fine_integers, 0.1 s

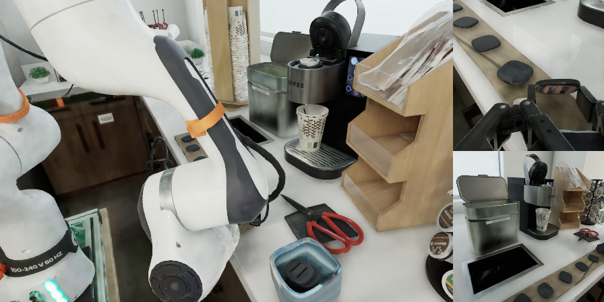R 412 -67 35, 56 72 -41, 78 -62 -1, 45. Camera 206 -551 478, 32 81 -49, 91 -42 -9
41162,-6701,3499,-20713,-9914,-13352,4538

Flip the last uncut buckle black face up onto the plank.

41027,-6689,3285,-20736,-9974,-13313,490
